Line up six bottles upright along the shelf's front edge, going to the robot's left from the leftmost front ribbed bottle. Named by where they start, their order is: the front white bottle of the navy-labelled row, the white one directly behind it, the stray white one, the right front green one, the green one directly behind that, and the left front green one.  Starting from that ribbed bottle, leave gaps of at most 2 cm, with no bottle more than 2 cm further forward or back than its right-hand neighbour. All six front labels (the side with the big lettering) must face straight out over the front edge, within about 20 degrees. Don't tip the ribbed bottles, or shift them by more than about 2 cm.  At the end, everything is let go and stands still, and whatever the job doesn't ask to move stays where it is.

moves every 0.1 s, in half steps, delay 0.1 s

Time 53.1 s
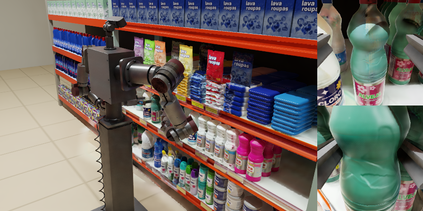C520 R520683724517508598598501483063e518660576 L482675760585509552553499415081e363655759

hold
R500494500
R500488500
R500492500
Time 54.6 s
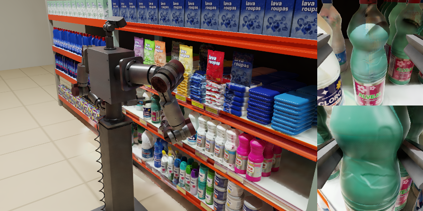C520 R522683720522509597597501478062e513661572 L482675760585509552553499415081e363655759

R509502477500506500490
R512500479500506500490
R516500477500508500490
R518500474500510500490
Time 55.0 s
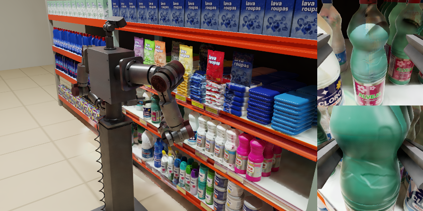C520 R525683715527509596596500473062e510661568 L482675760585509552553499415081e363655759

R517500475499508502490
R516500477499508502490
R517500475500508500490
R517500475500508500490
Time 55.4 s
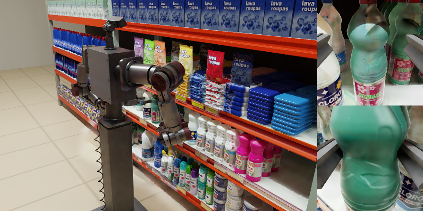C520 R528683711532510594595500468062e507661565 L482675760585509552553499415081e363655759

R516500477500508500490
R510500485
R507500486500504500490
R510498485500506500490
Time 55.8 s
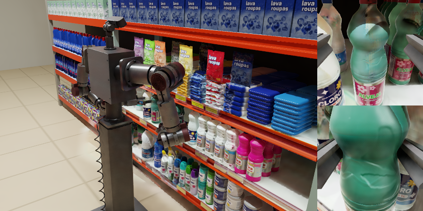C520 R530683707536510593593501464062e505660563 L482675760585509552553499415081e363655759

R511500484500506500490
R510500485500506500490
R510498485
R509500487500504500490
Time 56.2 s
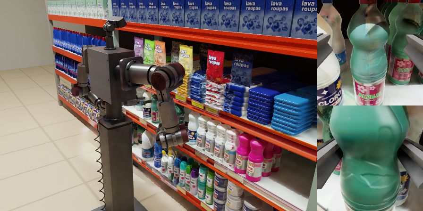C520 R533683704539510591592500460062e503660561 L482675760585509552553499415081e363655759

R508500488500504500490
R507500490500504500490
R506498492
R506498492501504498490
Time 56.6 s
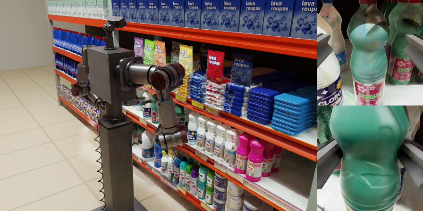C520 R534683702542510590591501458062e502660560 L482675760585509552553499415081e363655759

R506498492
R505500493
R503500495500502500490
R505498493
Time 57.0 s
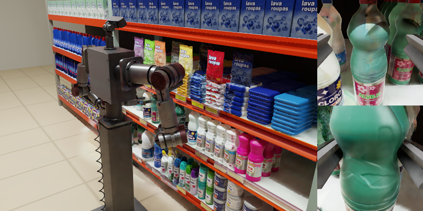C520 R535683701544509590590500456062e502660559 L482675760585509552553499415081e363655759

R503498495
R503500495
R503500495500502500490
R503498495
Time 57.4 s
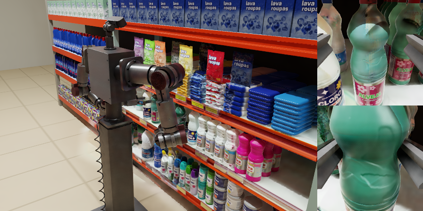C520 R536683700544510589590500455062e501660559 L482675760585509552553499415081e363655759

R502498497
R502498497500502500490
R505500496
R503500495
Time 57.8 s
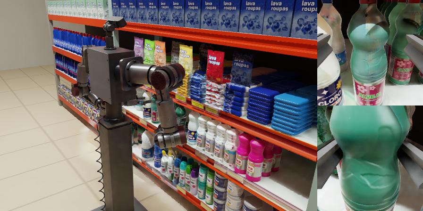C520 R536683699545510589589501454062e500659558 L482675760585509552553499415081e363655759

R503498495500502500490
R503498495
R502498497
hold
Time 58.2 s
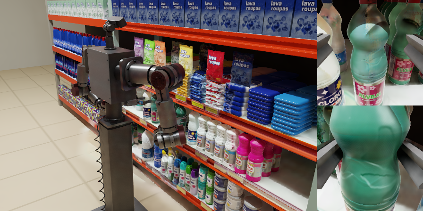C520 R537683698546510588589501454062e500659558 L482675760585509552553499415081e364655758

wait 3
L510504490e509502494
L537516465500506500500e531510480
L571526433500512500500e557514464
L597530409498514499500e583516448
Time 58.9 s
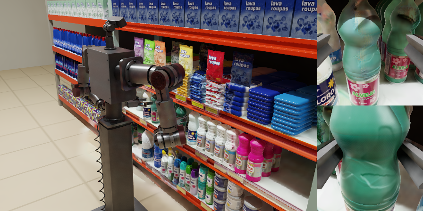C520 R537683698546510588589501454062e500659558 L488679754587509549549501413081e370656754

L613524393498516499500e598510439
L616514388501516498500e600502436
L606502396499516497500e593494440
L585492416499512497500e572490453
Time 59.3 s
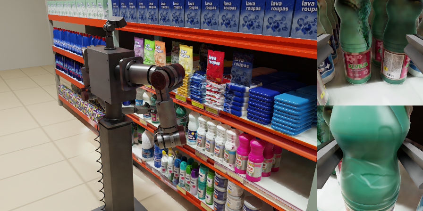C520 R537683698546510588589501454062e500659558 L510685732592510539539500408081e386658744

L553490449501508498500e546490469
L523492477e518496488
L506498495
hold
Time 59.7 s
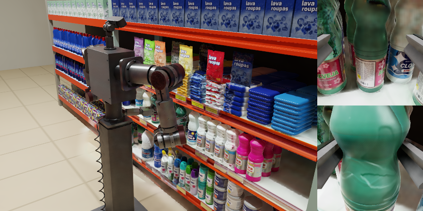C520 R537683698546510588589501454062e500659558 L516684725593509536536500407081e394656739

hold
hold
L512500504500500500493
L523500509500500500493
L521498508500502500494
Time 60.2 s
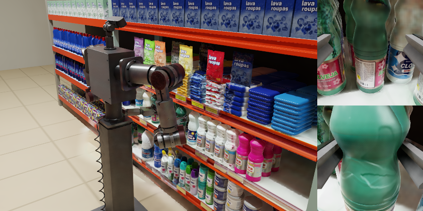C520 R537683698546510588589501454062e500659558 L519684726593509535535500407077e395656739

L521498508
L526500508
L529498511e535494517
L528498509e535494520
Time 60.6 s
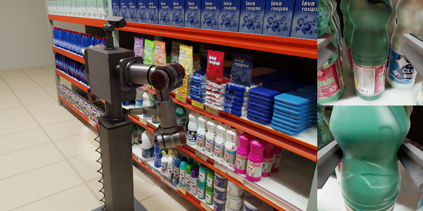C520 R537683698546510588589501454062e500659558 L524684727593510534535499406075e399656741

L529496511501502498500
L529498511
L526498511
L525498510
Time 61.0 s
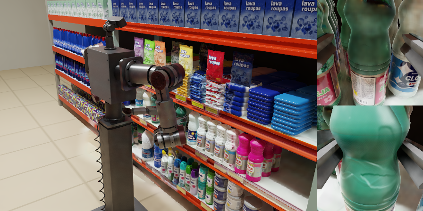C520 R537683698546510588589501454062e500659558 L529684730594509534534500406075e404654743

L517498504
L515498503e520494509
L517498504e524492507
L520496506500498500500
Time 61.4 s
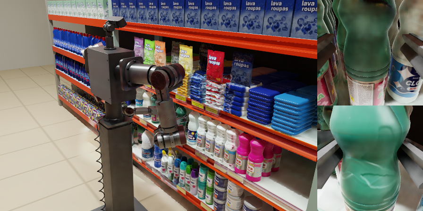C520 R537683698546510588589501454062e500659558 L533684730594509533534500406075e408653743

L515498506
L513498502
L512498504500498500500
L512498504
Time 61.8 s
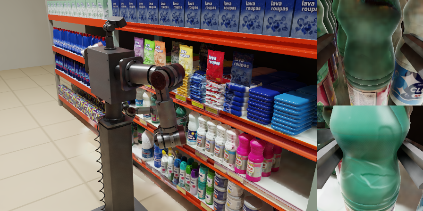C520 R537683698546510588589501454062e500659558 L535684732593509535536500407075e411652743

L510498502e523490499
L510500502500498500500e524490500
L511498505
L509498504
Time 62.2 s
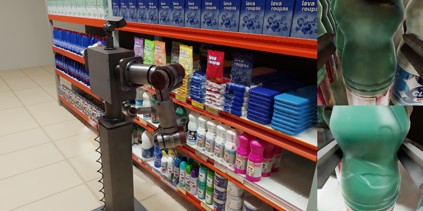C520 R537683698546510588589501454062e500659558 L537684732593510536537500407075e414651742

L507498500
L506498502500498500500
L506498502
L504500501
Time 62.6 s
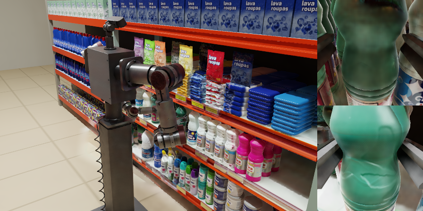C520 R537683698546510588589501454062e500659558 L538684733592509537538500407075e415650742

L504500501e516492501
L506500502e518490503
L508496503
L505498503501498498500
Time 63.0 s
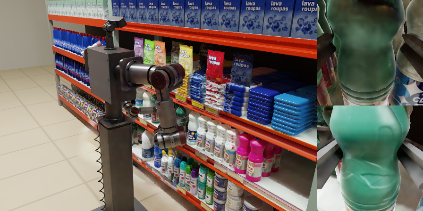C520 R537683698546510588589501454062e500659558 L540684733592509537538500407075e417649741

L504500501
L504498501
L506498502
L505500503e515492503
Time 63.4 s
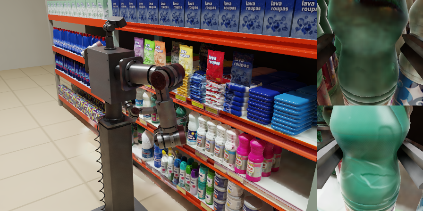C520 R537683698546510588589501454062e500659558 L540684734592509538538500408075e418648741

L504500501500498500500e516492501
L504496501
hold
hold
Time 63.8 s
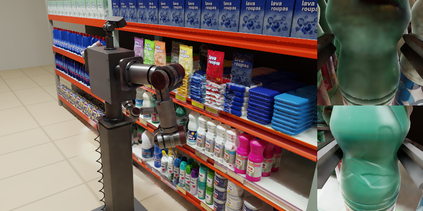C520 R537683698546510588589501454062e500659558 L541684734592509539539500408075e420647741

hold
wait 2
L500500500500500500460
L500500500500500500460
L500500500500500500460
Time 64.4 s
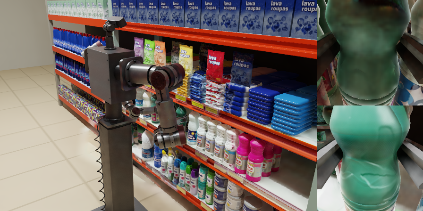C520 R537683698546510588589501454062e500659558 L541684734592509539539500408064e420647741

L499500502500500500460
L500500500500500500460
L500500500500500500460
hold
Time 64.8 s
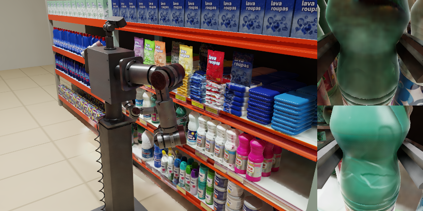C520 R537683698546510588589501454062e500659558 L541684734592509539539500408064e420647741

hold
L500496500
L500492500
L500494500
hold
L500496500
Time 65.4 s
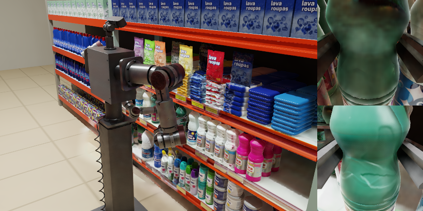C520 R537683698546510588589501454062e500659558 L541684734592510538539500408064e420647742

L500496500
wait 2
L498498499500504500490
L496498499500508500490
L490500500500514500490
L483502500500520500490
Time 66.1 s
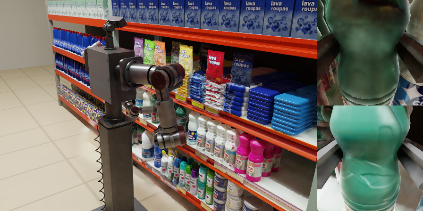C520 R537683698546510588589501454062e500659558 L540683732594510533533500406064e419648748

L481502504500522500490
L482502505500522500490
L482502505502520501490
L482500502502520501490
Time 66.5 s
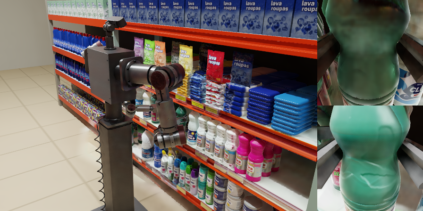C520 R537683698546510588589501454062e500659558 L536684732598510518518500402064e414649763

L482498502500522500490
L483498503500522500490
L483500503503522499490
L483498503503520499490
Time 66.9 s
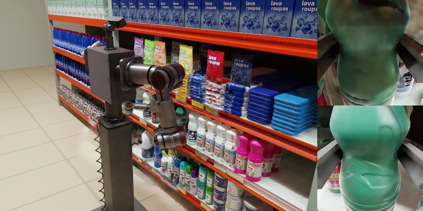C520 R537683698546510588589501454062e500659558 L532684731599510501501500400064e411647777

L491498503500512500490
L491496503500510500490
L487496498501514498490
L487496501501514498490
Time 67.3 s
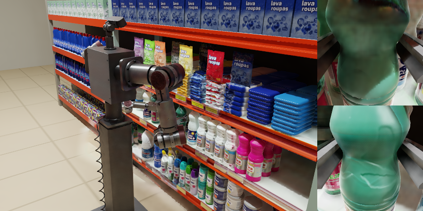C520 R537683698546510588589501454062e500659558 L530684731599510492492499400064e410644783

L491496503503512499490
L492496502502512501490
L490496500500512500490
L492496502500510500490
